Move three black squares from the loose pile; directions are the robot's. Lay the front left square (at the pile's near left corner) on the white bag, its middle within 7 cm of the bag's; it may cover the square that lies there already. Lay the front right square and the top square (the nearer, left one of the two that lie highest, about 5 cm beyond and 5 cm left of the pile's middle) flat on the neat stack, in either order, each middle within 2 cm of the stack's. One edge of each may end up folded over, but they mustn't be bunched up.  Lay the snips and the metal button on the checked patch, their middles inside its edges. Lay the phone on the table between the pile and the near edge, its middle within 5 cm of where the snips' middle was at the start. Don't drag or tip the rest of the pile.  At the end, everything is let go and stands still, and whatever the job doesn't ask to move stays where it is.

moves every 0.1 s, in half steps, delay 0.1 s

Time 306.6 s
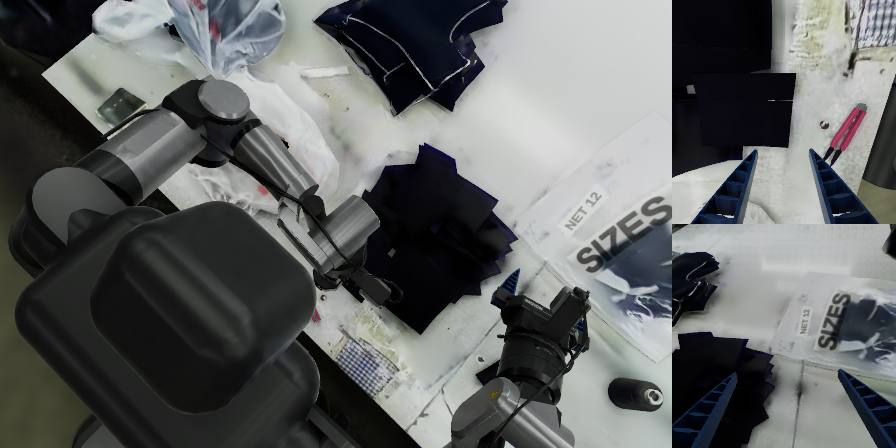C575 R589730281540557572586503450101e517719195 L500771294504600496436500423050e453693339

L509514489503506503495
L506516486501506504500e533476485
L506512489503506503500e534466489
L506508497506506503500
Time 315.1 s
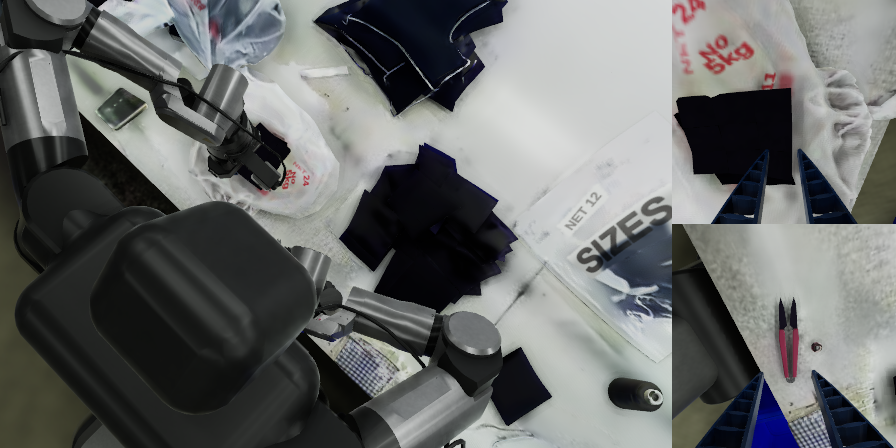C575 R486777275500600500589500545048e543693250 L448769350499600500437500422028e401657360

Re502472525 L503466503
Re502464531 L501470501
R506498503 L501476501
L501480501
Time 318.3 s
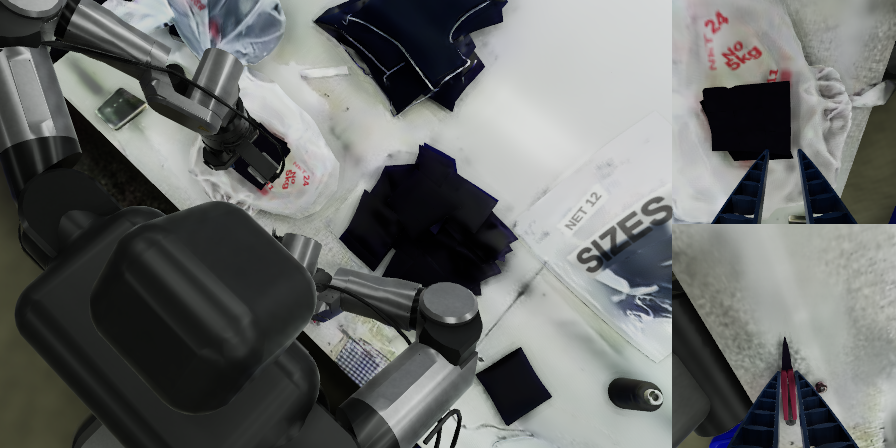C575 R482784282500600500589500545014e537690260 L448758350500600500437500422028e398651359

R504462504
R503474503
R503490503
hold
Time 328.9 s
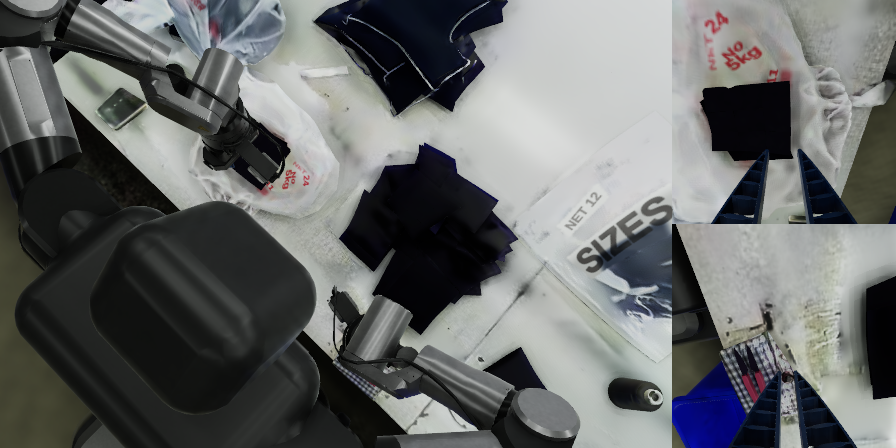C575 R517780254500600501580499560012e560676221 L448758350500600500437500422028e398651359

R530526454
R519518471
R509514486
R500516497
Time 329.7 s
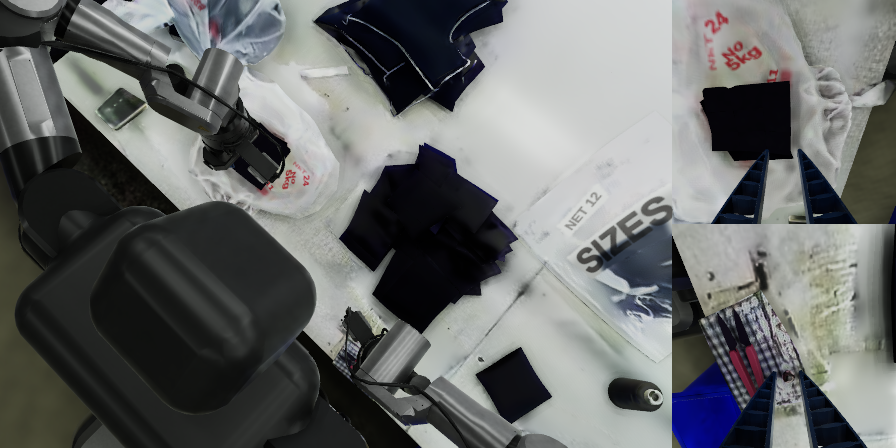C575 R521785248500600500581500559022e559678210 L448758350500600500437500422028e398651359

hold
hold
R501488499
R501476499
R500460503
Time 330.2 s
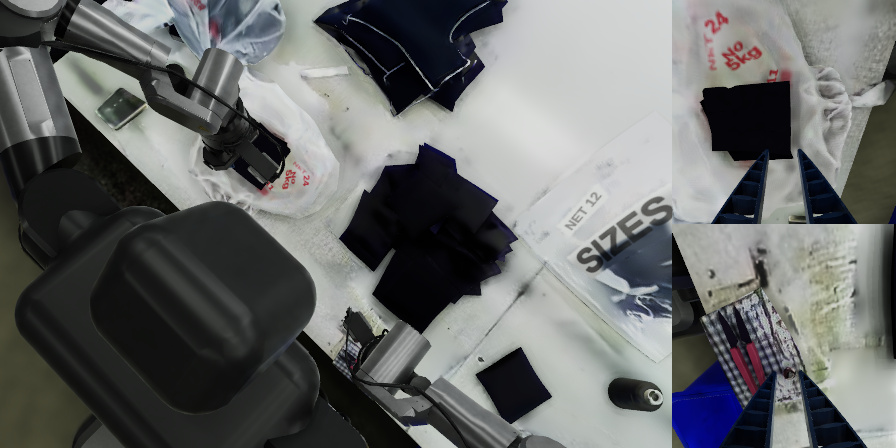C575 R522783248500600500581500559022e559677210 L448758350500600500437500422028e398651359

R499448504
R500466506
R501488504
hold
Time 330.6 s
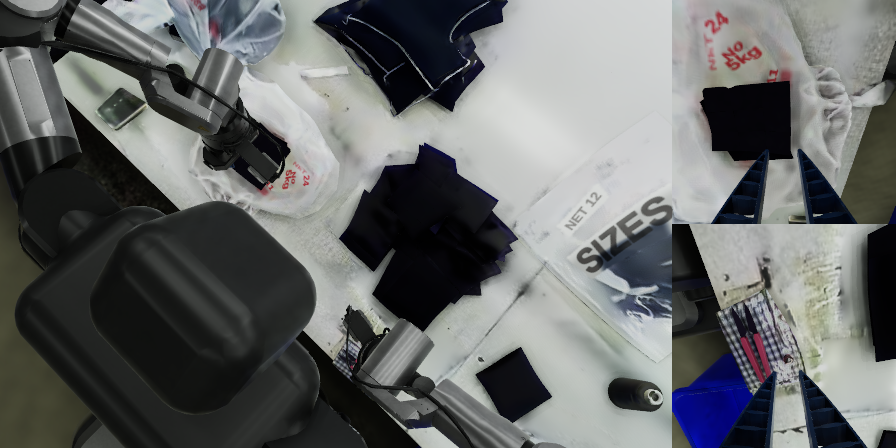C575 R522777248500600500581500559022e560673209 L448758350500600500437500422028e398651359

hold
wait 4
R510492524504492496505
R520484547510486490505
R526480561514482486509
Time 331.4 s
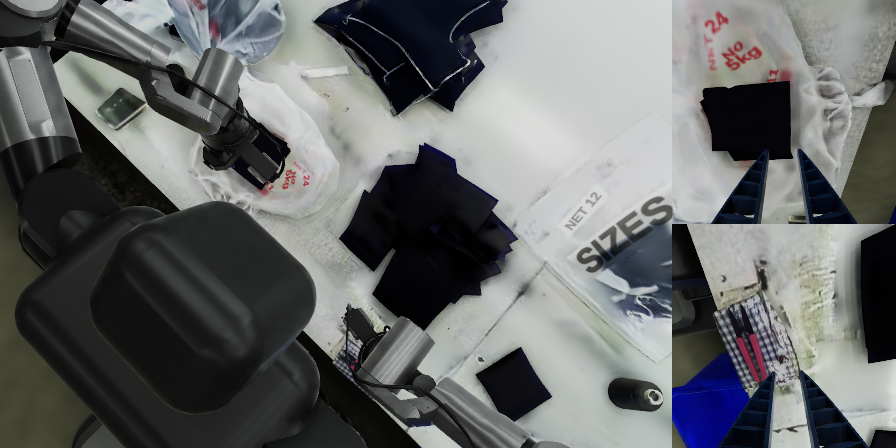C575 R523775251502600502579497561025e560673210 L448758350500600500437500422028e398651359

R526482561514480486506
R525488557513482487509
R522494548510488490506
R519496537507490490500
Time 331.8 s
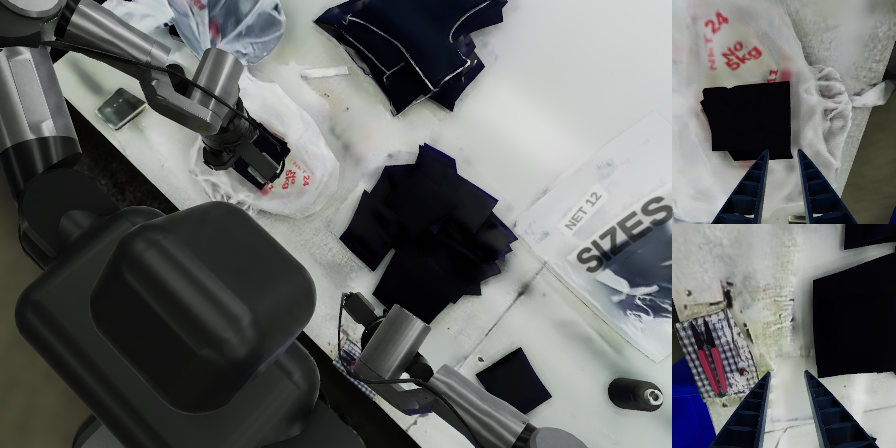C575 R528772262510599512570484570035e561673214 L448758350500600500437500422028e398651359

R511498523506494494500
R508502517504496496505
R510504519503496497505
R508506517503494497500
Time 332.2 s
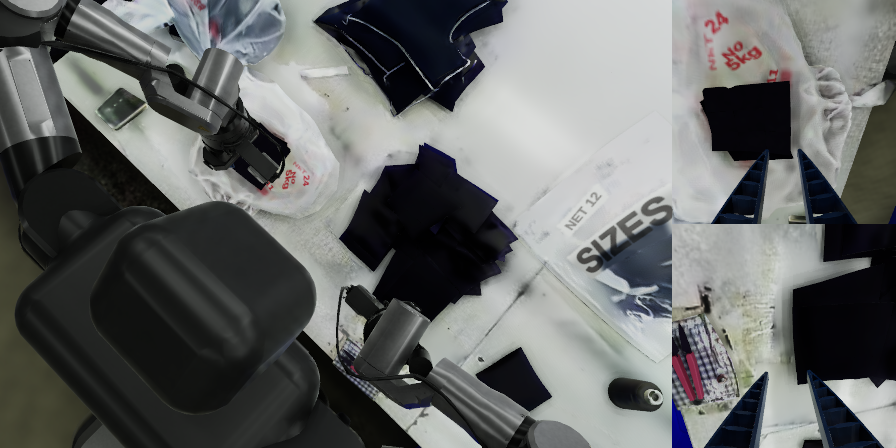C575 R531772267514598517565479573041e561673216 L448758350500600500437500422028e398651359

R507504516503496497500
R504504513503496497500
R505504511
R505504511501498496500
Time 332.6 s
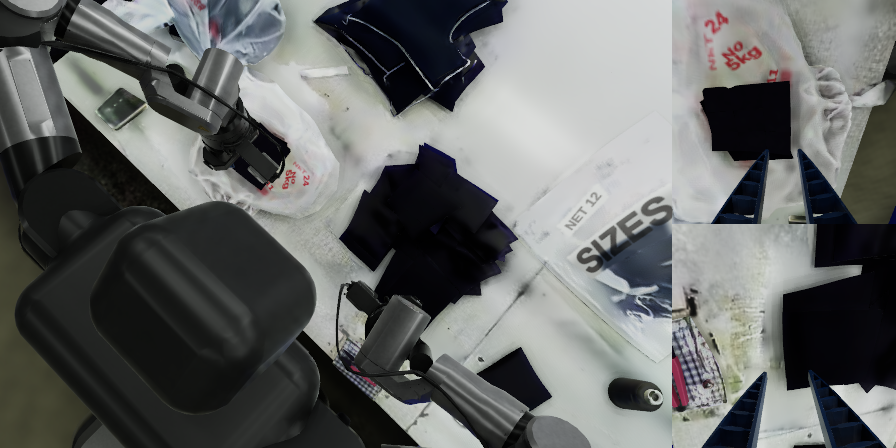C575 R532773270515597519563476574041e561674217 L448758350500600500437500422028e398651359

R505504511501496496500
R504504507
R503502503
hold
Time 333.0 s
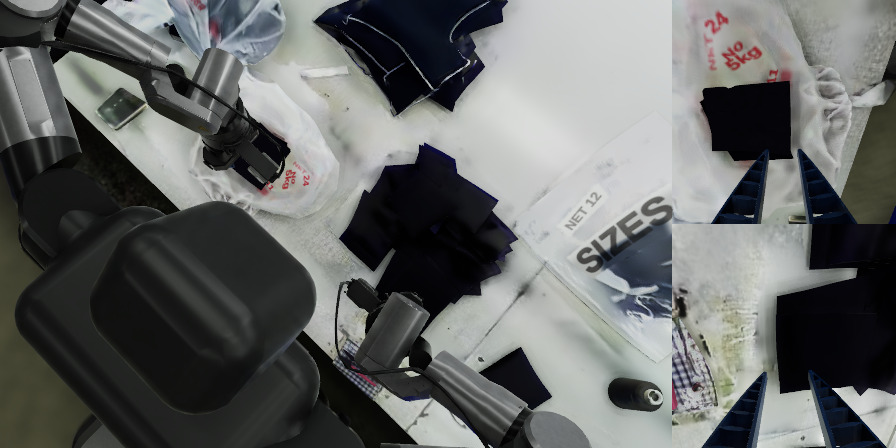C575 R533773272516597520561474575041e560675218 L448758350500600500437500422028e398651359

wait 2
R500528500500500500491
R500552500500500500491
R499548493499502501494
R497532494
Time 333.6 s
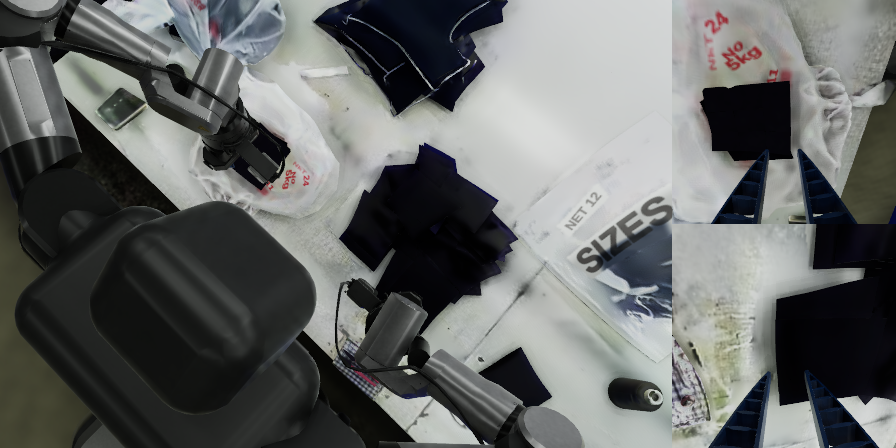C575 R533780272516597520561474575033e559678219 L448758350500600500437500422028e398651359

R499516499500500500467
R497508497500500500467
R500502497500500500480
R500502497500500500492
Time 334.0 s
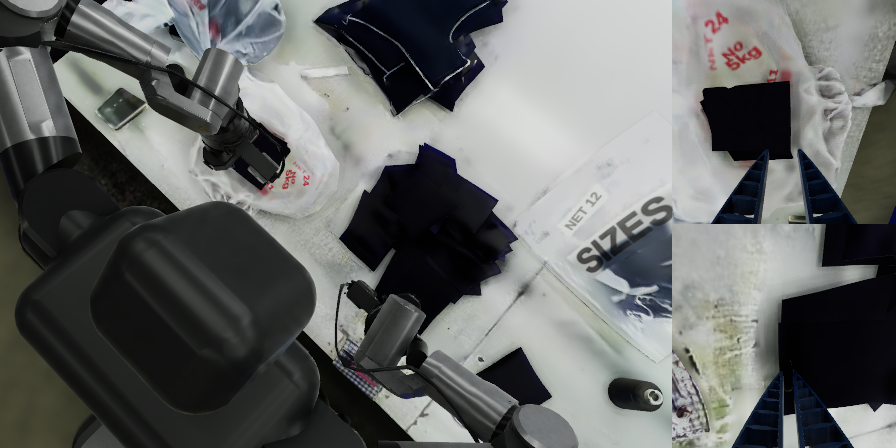C575 R533781272516596520561474575009e559679219 L448758350500600500437500422028e398651359

R499502499500500500492
R499502499500500500492
R499490499
R500476500
R507450507
R512430516
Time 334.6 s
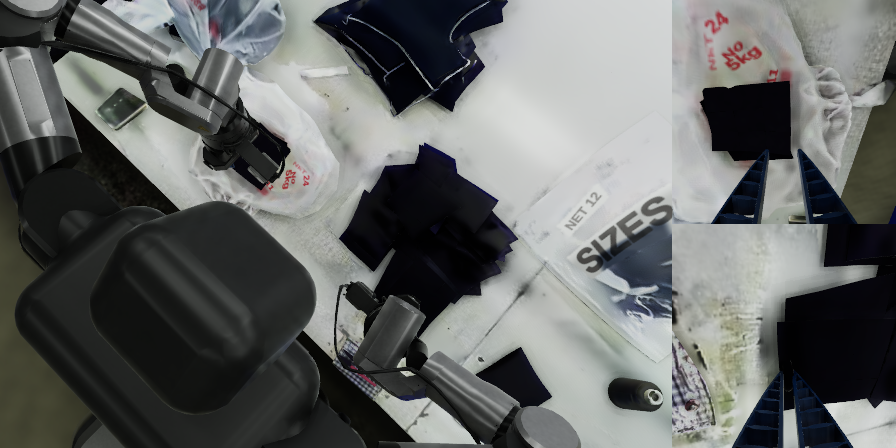C575 R532777271516597519561475575008e560677218 L448758350500600500437500422028e398651359

R511452514e507478490
R507482510e500498492
hold
hold
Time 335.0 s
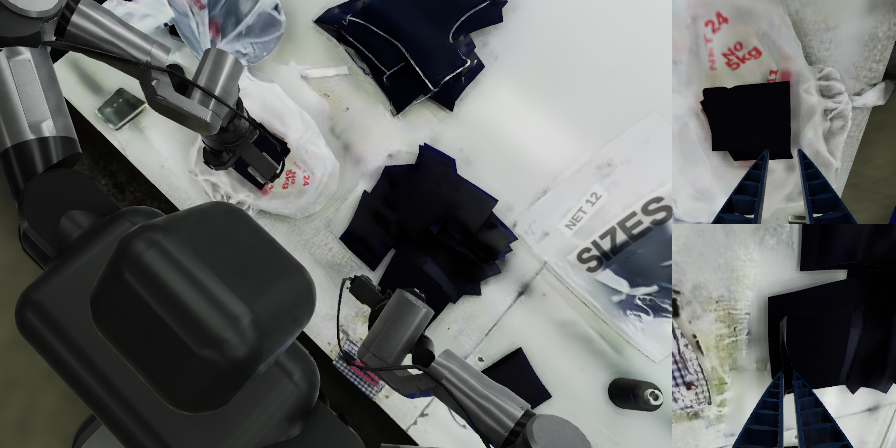C575 R534771273516596521561474575008e561674217 L448758350500600500437500422028e398651359

hold
R516476502
R531452503
R541436513
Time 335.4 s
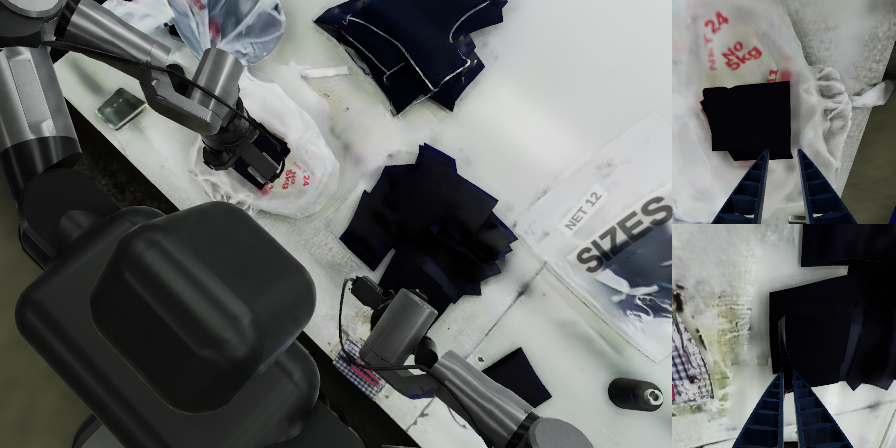C575 R536767273516597519561475575008e561670215 L448758350500600500437500422028e398651359

R541436513
R544440511
R548442506
R554446501
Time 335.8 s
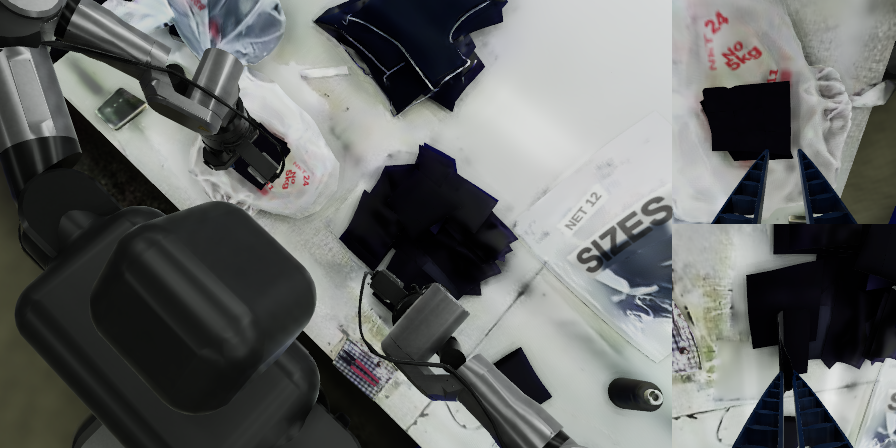C575 R543757273516597519561475575008e562661211 L448758350500600500437500422028e398651359

R557452498
R564462491500506500492
R565468487497510503492
R568476484499512504492
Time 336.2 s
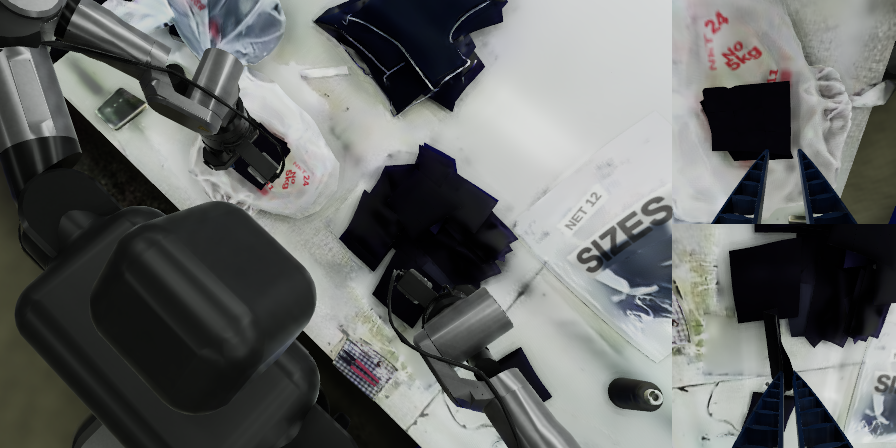C575 R556749270515597517563477574008e561652203 L448758350500600500437500422028e398651359

R568482481499512504492
R570490474497512503492
R567496474499512501492e493500476
R565498473497512503492e493504479
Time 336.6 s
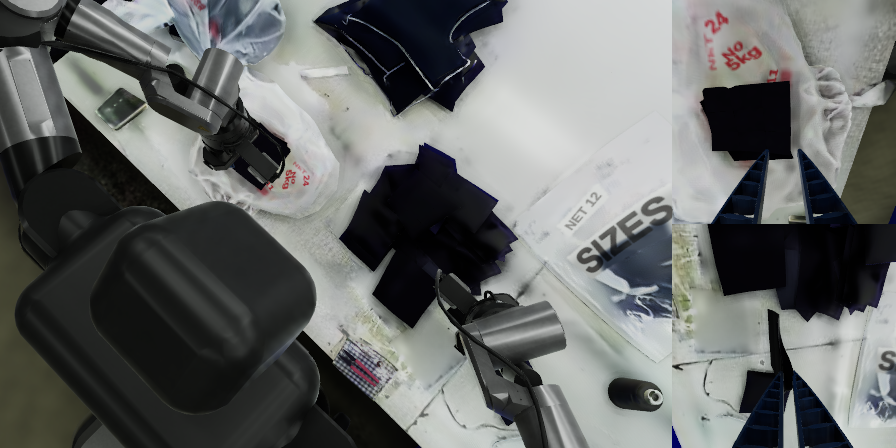C575 R567746266513598515568480570008e559648198 L448758350500600500437500422028e398651359

R563502467496512504492
R566502467497512503492
R566502467497512503492
R567502469496512504492
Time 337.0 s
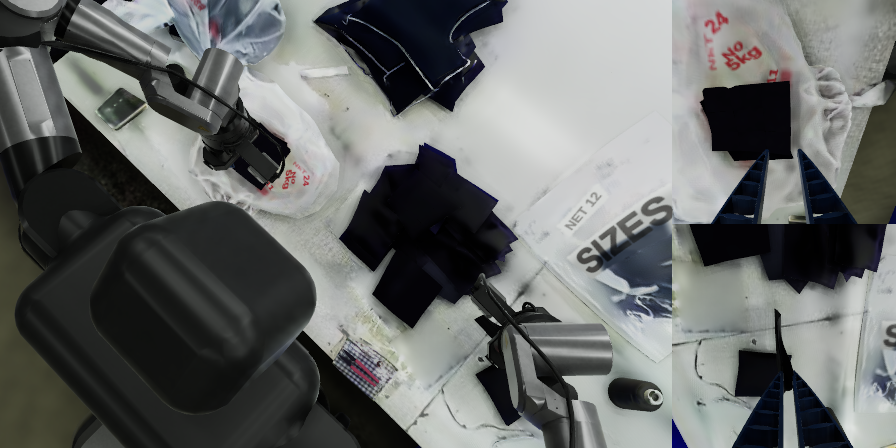C575 R580747260511599511574484566008e558649195 L448758350500600500437500422028e398651359

R566500470496510504492
R563500470497510503492
R563502470497512503492
R557510461496512504492
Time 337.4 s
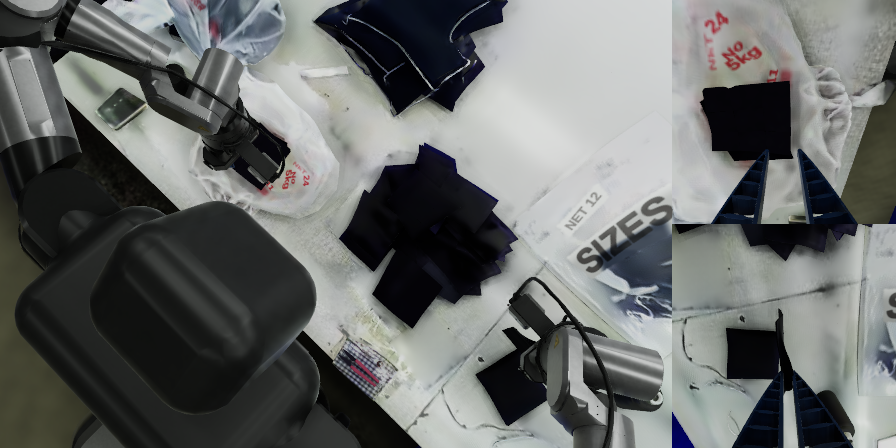C575 R595747253509599508579488560008e559650196 L448758350500600500437500422028e398651359

R552516458494514506492
R519530454496510504492
R487540455
R463546456
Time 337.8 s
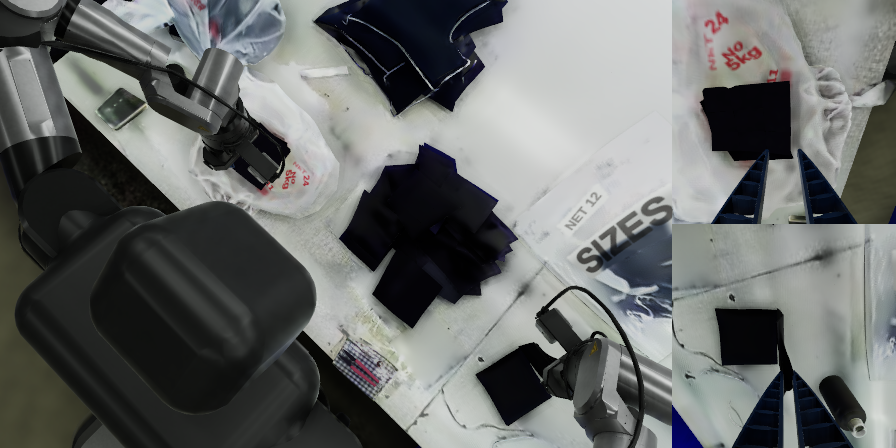C575 R600751246507600505583491555008e559652196 L448758350500600500437500422028e398651359

R457546461
R454548467
R454550467
R455552468
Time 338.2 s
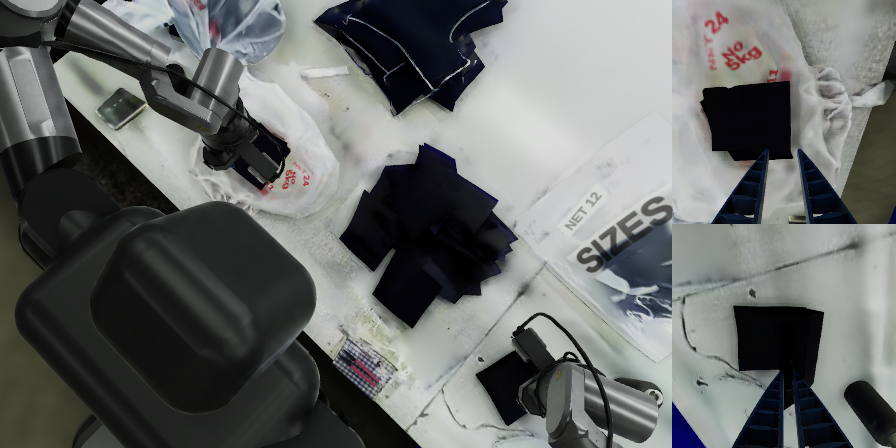C575 R592760239507600505583491555008e557652191 L448758350500600500437500422028e398651359

R457554470
R459556470e495524486
R459558472e496528487
R459560475
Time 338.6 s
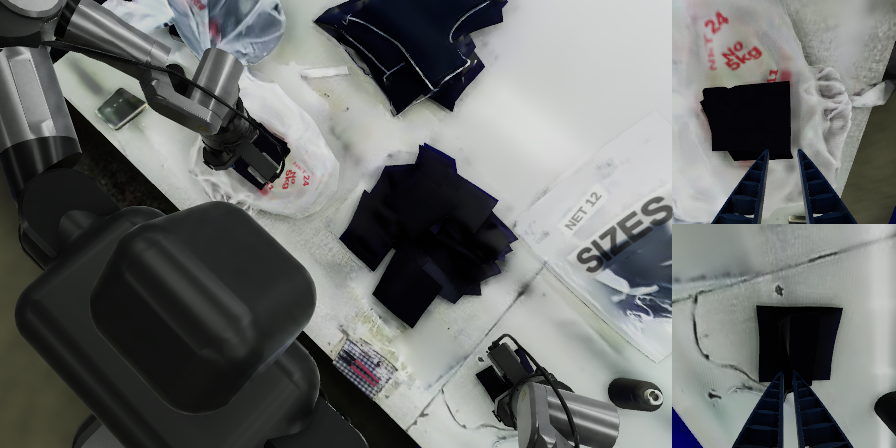C575 R584772233508600505583491555008e556655189 L448758350500600500437500422028e398651359

R459560475
R472536483
R483526491
R494526497
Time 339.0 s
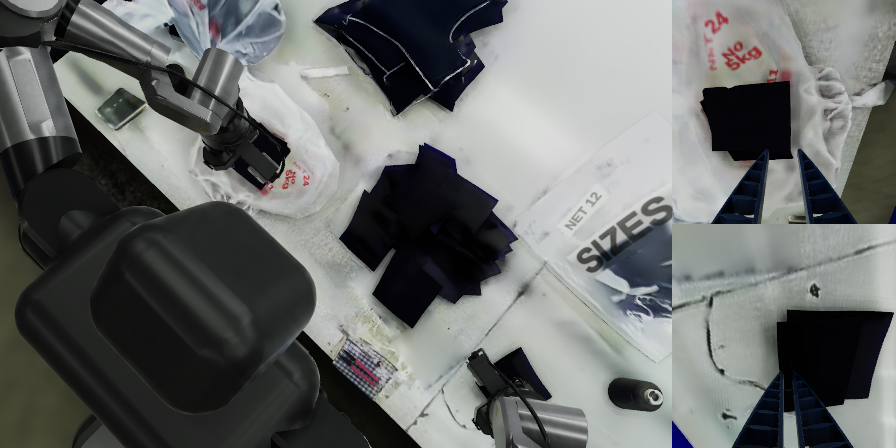C575 R578780229507600505583492555008e556659188 L448758350500600500437500422028e398651359

R494520497500500500514
R497508497500500500514
R500500500500500500512
hold
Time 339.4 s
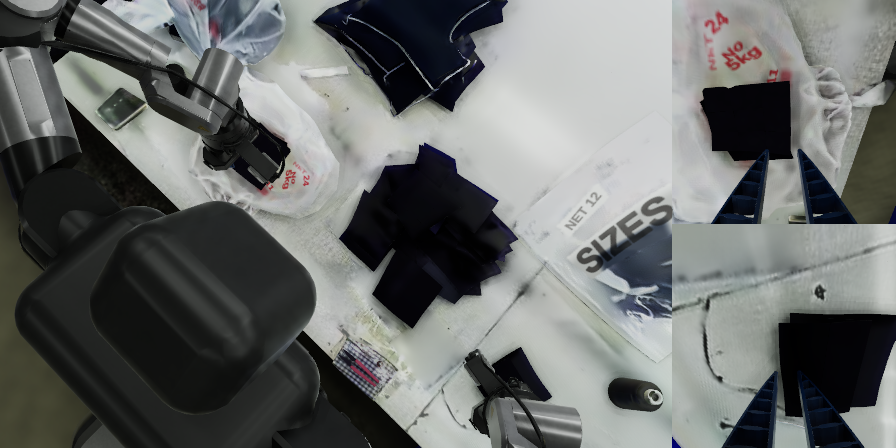C575 R578782229507600505583491555021e556661189 L448758350500600500437500422028e398651359

hold
hold
hold
R500486500
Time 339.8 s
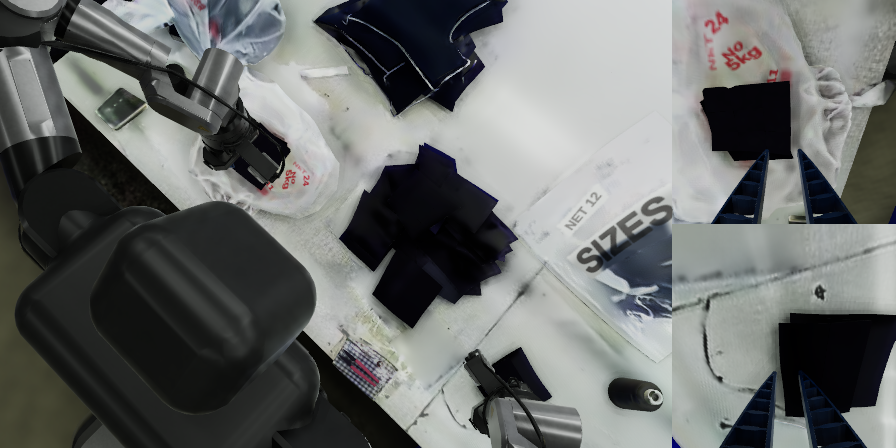C575 R578782229507600505583492555022e556660188 L448758350500600500437500422028e398651359

R500472500
R503448503
R503432506
R506454506
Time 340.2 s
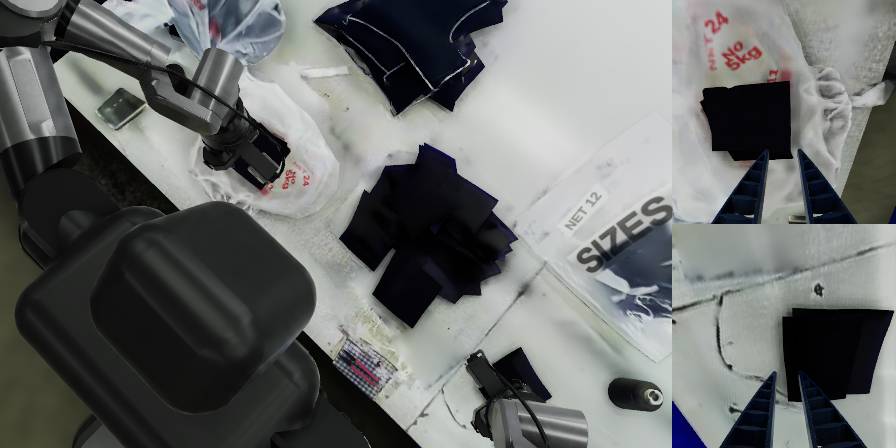C575 R577775228506600504583493555022e555656187 L448758350500600500437500422028e398651359

R506484506
R500498503
R500498503
R501498504
R501498504
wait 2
